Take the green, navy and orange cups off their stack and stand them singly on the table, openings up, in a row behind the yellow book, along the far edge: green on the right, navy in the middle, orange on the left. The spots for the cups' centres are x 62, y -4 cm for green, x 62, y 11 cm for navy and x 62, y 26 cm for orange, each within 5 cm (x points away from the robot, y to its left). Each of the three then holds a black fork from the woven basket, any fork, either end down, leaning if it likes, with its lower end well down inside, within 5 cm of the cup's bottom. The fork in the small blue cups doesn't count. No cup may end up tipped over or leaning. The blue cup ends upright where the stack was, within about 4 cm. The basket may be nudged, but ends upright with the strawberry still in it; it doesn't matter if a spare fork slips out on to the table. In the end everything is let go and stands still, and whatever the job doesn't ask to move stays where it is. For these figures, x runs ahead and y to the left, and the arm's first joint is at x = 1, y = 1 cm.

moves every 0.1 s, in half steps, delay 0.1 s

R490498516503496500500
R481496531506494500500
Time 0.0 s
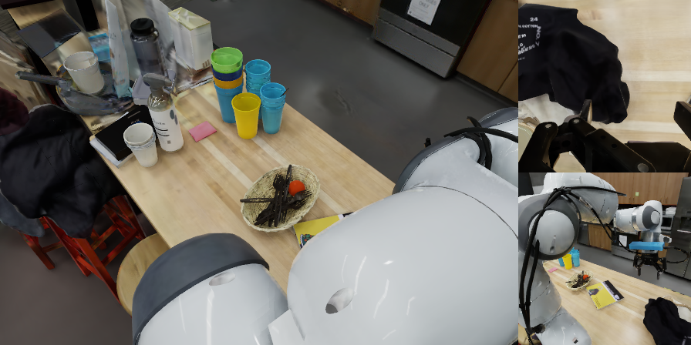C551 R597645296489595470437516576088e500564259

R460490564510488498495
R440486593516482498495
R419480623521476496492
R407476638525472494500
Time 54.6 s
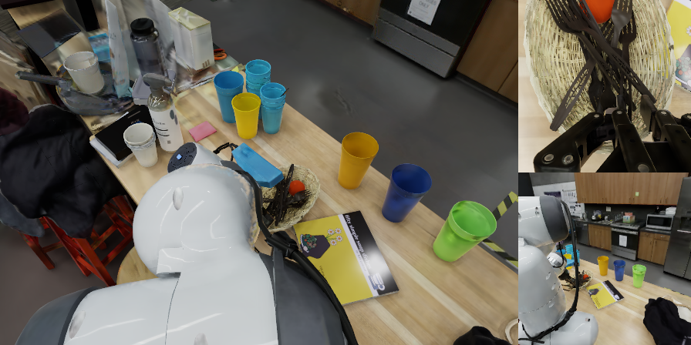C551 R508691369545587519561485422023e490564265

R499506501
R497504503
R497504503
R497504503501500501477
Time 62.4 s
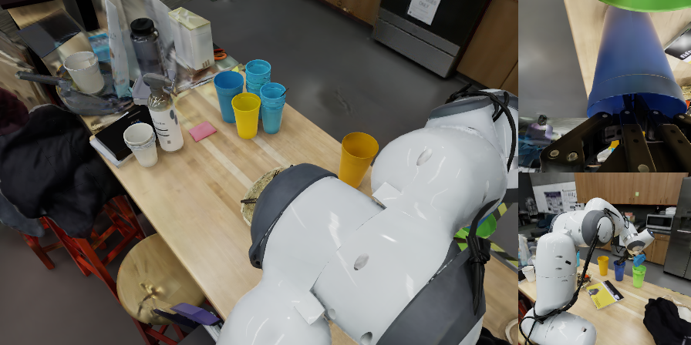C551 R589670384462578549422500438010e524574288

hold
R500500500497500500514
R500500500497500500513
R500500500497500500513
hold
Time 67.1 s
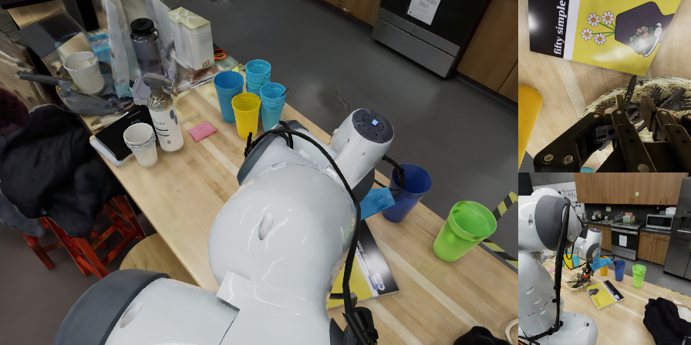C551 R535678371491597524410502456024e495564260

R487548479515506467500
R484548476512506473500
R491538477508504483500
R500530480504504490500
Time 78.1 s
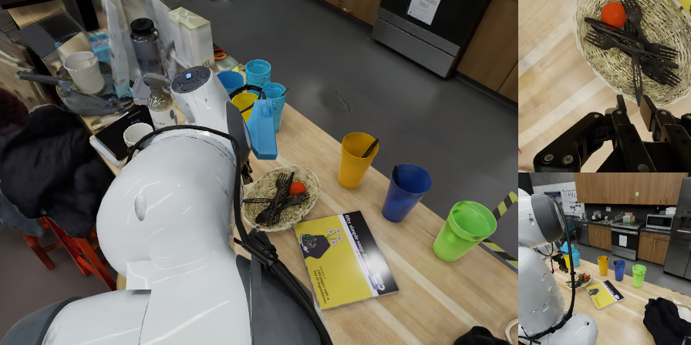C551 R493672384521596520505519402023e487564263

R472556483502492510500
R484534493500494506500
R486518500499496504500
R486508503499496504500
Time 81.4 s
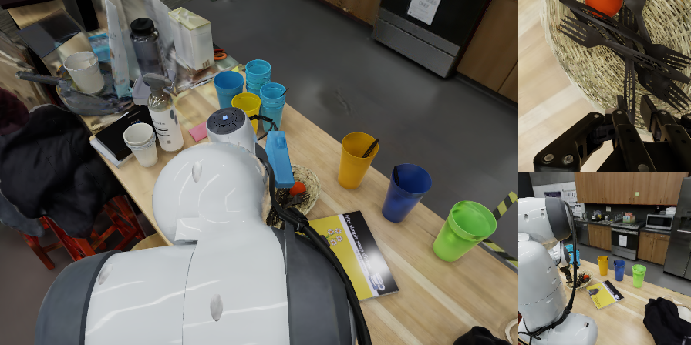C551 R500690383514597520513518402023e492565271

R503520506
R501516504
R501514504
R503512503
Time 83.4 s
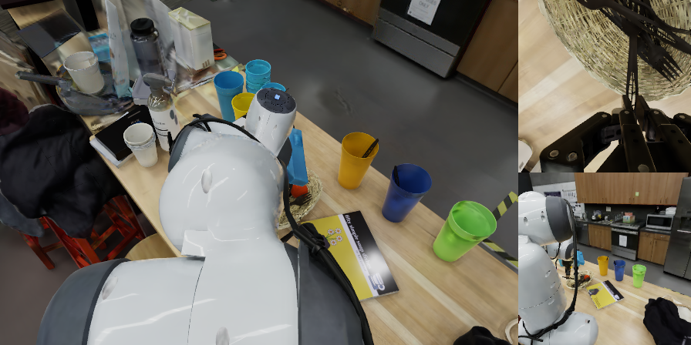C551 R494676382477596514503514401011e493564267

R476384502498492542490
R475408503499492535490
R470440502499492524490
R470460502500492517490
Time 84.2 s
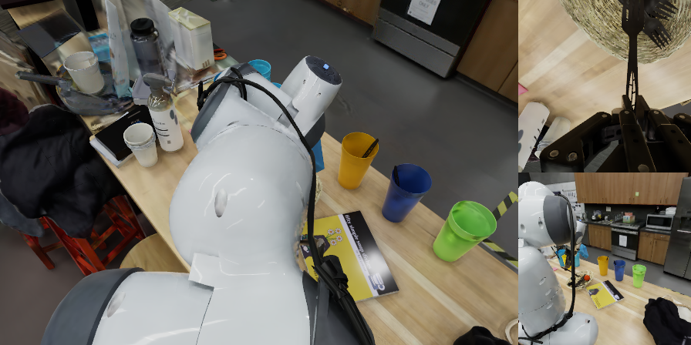C551 R494663382461591511500512401011e494564264

R480480503503492508490
R487486502501496504490
R493492501
R497496500
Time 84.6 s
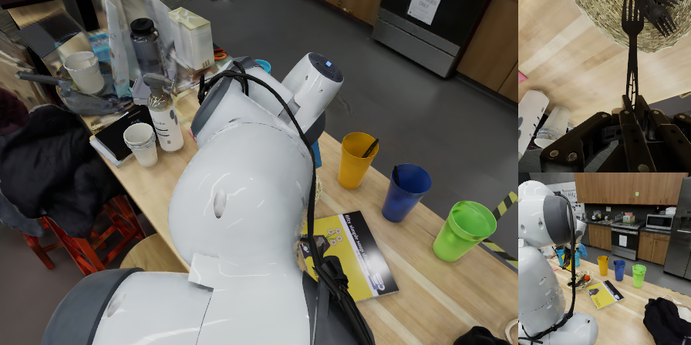C551 R491660382458590511503513401011e494564264

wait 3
R516494496501504501490
R532486493501508501490
R566468487503516506490
R596454479503524508490
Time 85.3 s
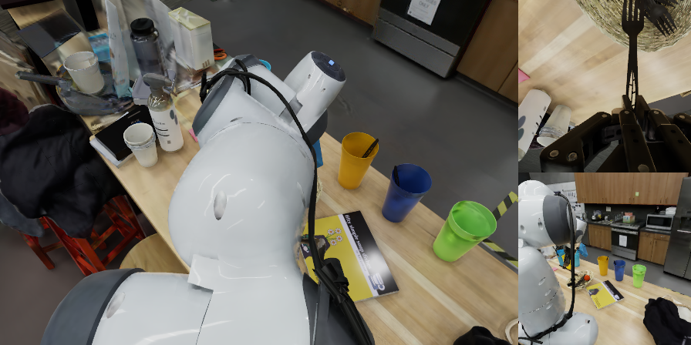C551 R494659382457589512500514401011e494564262

R627438473506532511490
R648428469507538513490
R658424467507540515490
R661424467509542517490
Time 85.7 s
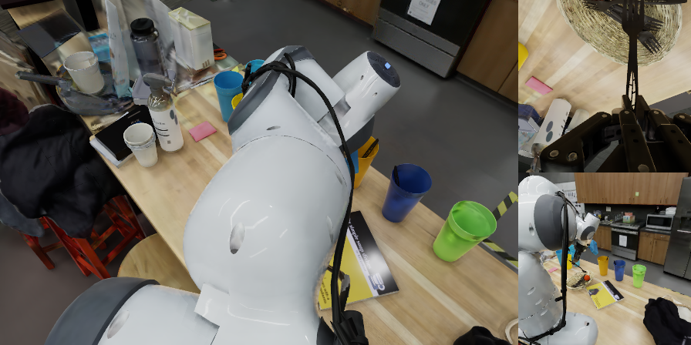C551 R515649378455586523482516403011e495564258

R661430470509544517490
R661436473507546518490
R661440473506550520490
R664444476504552521490
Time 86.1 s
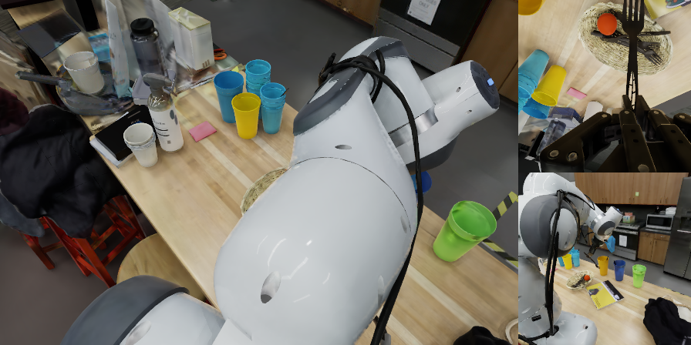C551 R540638373455580539459519411011e496564255

R668448477504554521490
R671454480503556523490
R675462481503558525490
R678466481505560527490
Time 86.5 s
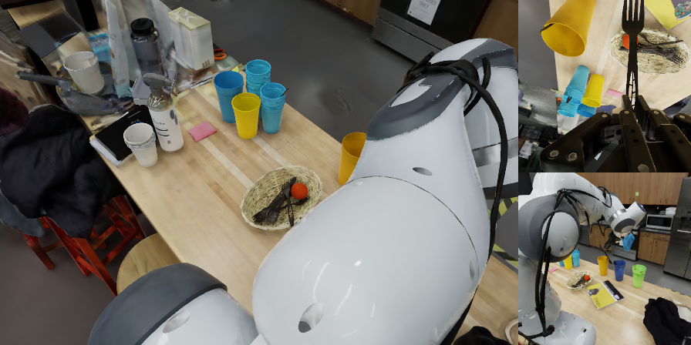C551 R564628368460573555434519427011e499564256

R681470481505562527490
R684474481503562528490
R686478481503564528490
R691482482503566528490
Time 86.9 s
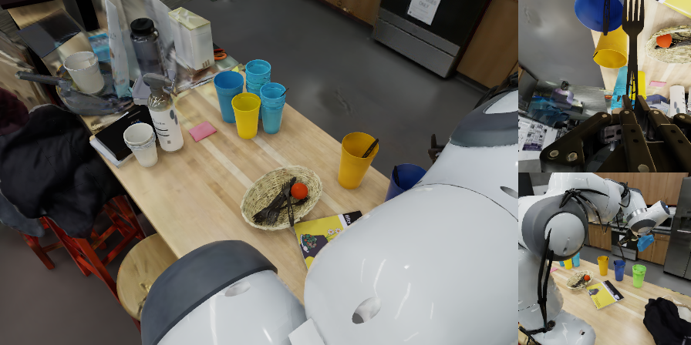C551 R590622363470565570413512452011e505564259

R678516484503562525490
R664550487503558523490
R616596493500540517490
R575628498496526513490
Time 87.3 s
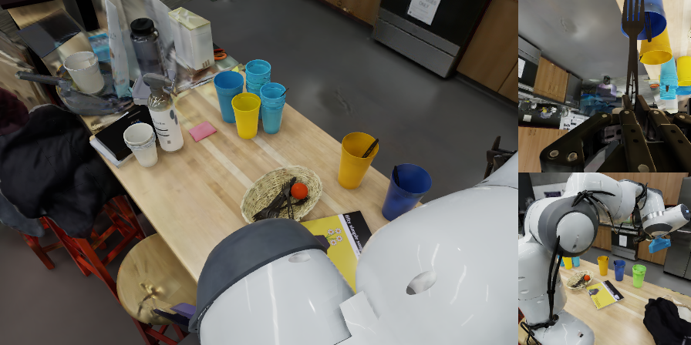C551 R612623360484558580403503478011e512565264

R542646500494514506490
R524652498494508503490
R517652494496506499490
R514650491496506499490
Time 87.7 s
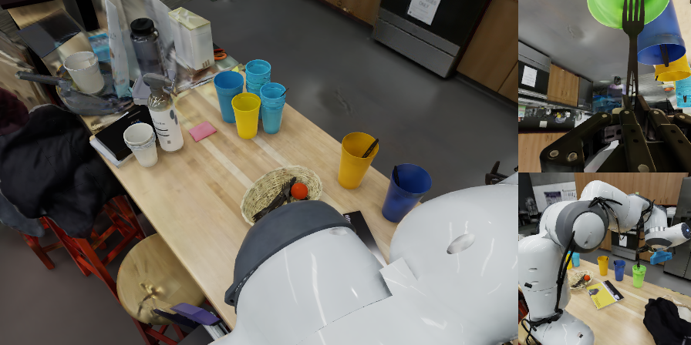C551 R616642360485558580402499482011e518568270

R511644489494506497490
R511638489494506497490
R511612489494504497490
R510590490494504497490
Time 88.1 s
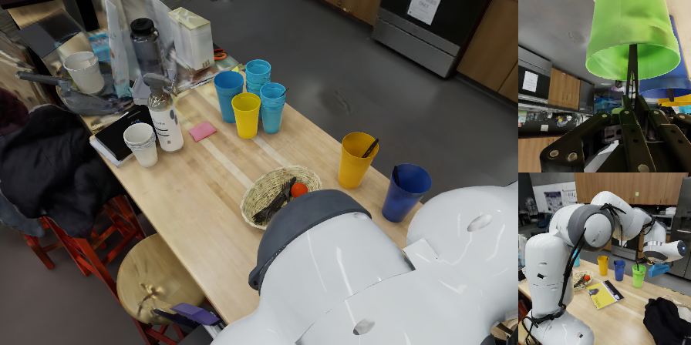C551 R616660360485558580402499482011e523570274

R510560493494504497490
R510538493494504497490
R507526493496504499490
R507520493497504497490
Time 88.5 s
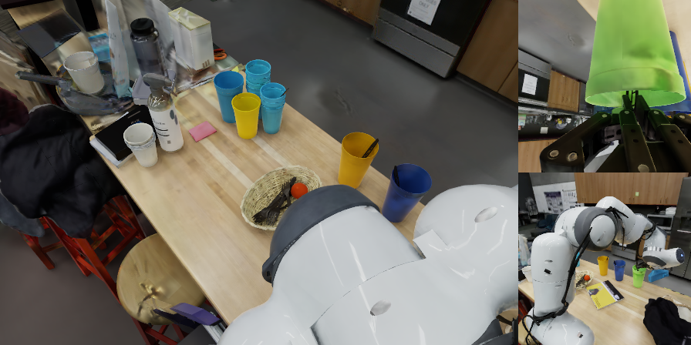C551 R616665359485559580402499482011e525571276

R507520493497504497490
R507520493496504499490
R504520493
R503516494
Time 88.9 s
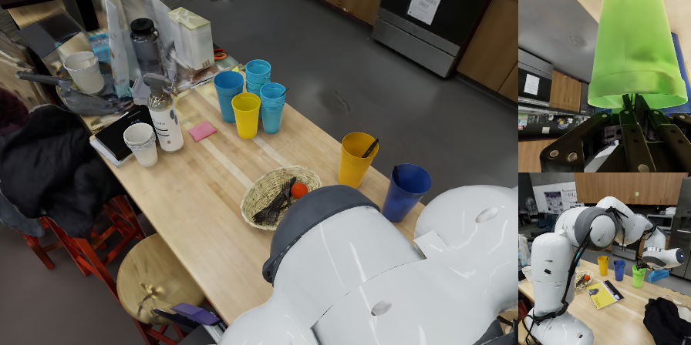C551 R617666359487559580401500484011e525571276

R500510497
R501504499
hold
hold
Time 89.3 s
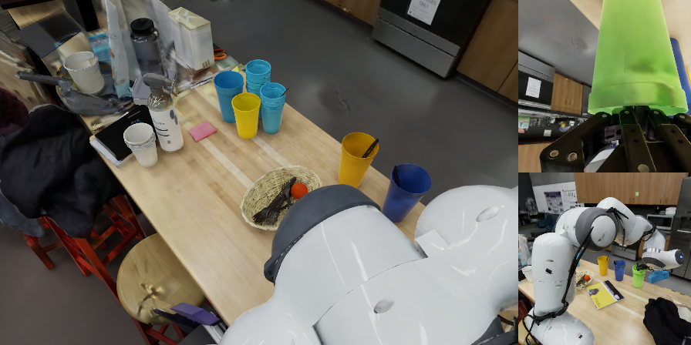C551 R617668359487560579401499484011e526571277

hold
R500498500499500499514
R500498500499500499512
R500498500500500500512
hold
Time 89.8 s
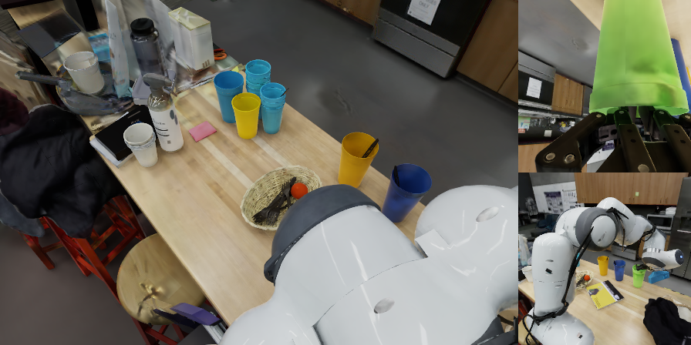C551 R617668359487560579401500485023e526571277

R499482499
R499466496
R499436493
R500412489
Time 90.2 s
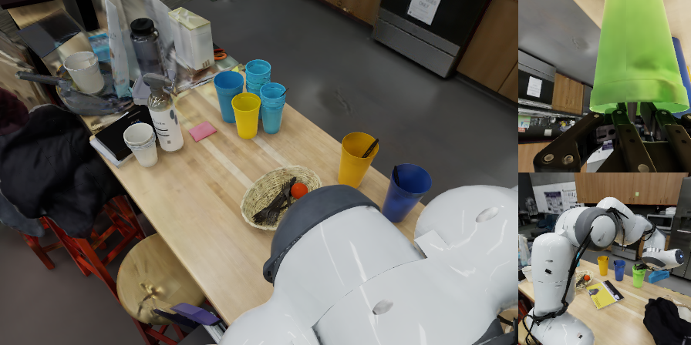C551 R618666359488560579401501485023e524571275

R490380479
R480358472
R456354459
R436358448
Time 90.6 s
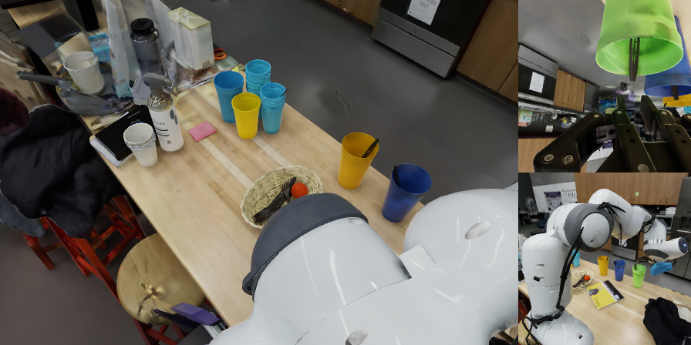C551 R618648357489560579401502485023e518568269

R423388444497498506500
R413416443499498507500
R422450451499498507500
R433472460499498507500
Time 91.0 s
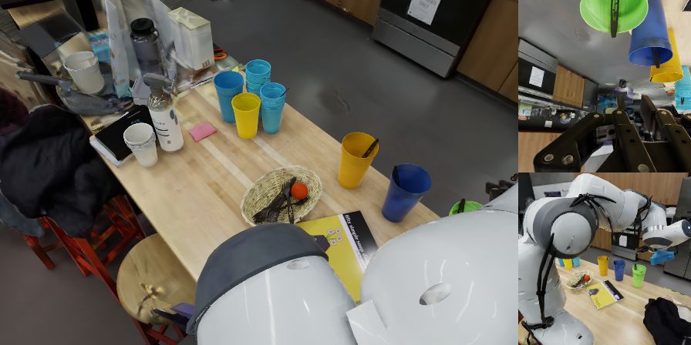C551 R610631351489559580401503485023e508565260

R452492472497500509500
R466502481496500507500
R476506488496500507500
R482506490496498507500
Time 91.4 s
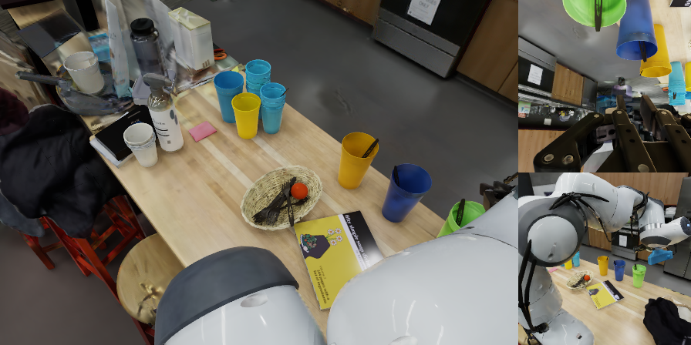C551 R606630348489559580401503484023e503564256

R486506492496500507500
R486504492496500507500
R487502493
R490498496
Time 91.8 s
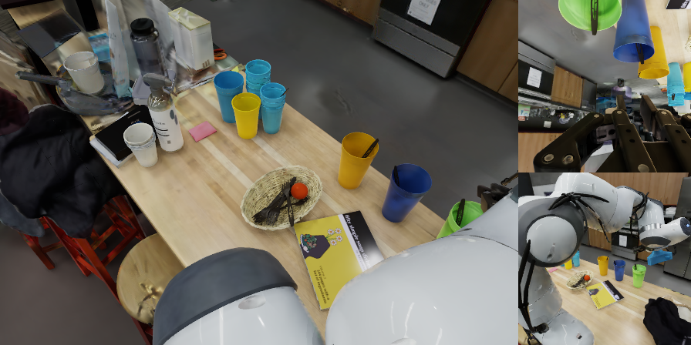C551 R605631348488560579401500485023e503564255

R493498496
R497498497
hold
hold
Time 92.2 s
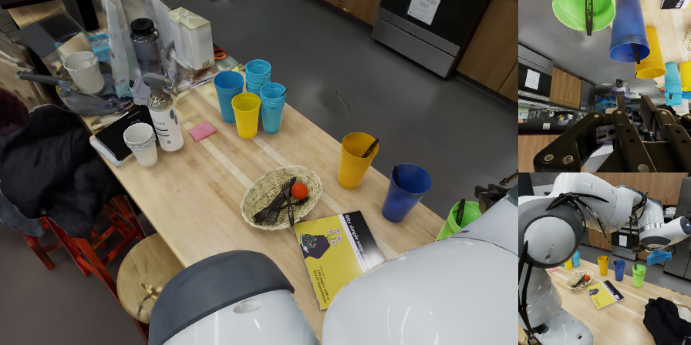C551 R604630347487560579401499484023e503564255

hold
hold
hold
hold
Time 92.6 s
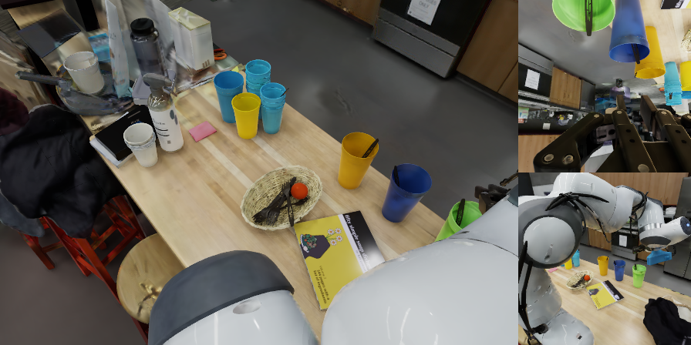C551 R604630347487560579401499485023e503564255

hold
hold
hold
hold
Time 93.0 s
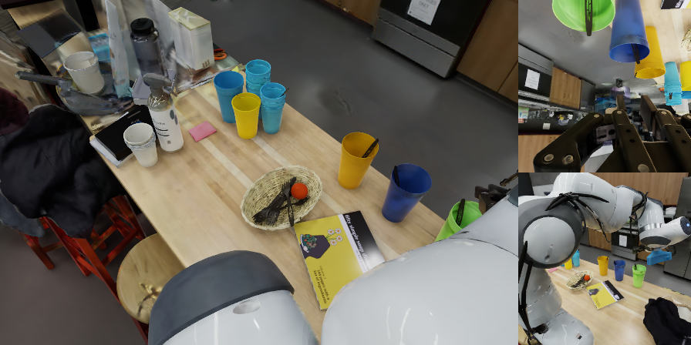C551 R604630347487560579401499485023e503564255

hold
hold
hold
hold
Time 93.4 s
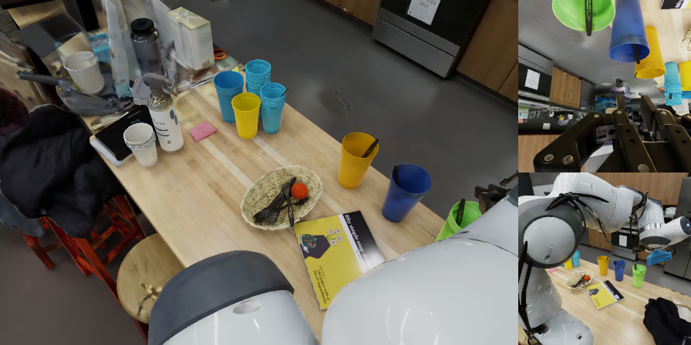C551 R604630347487560579401499485023e503564255

done
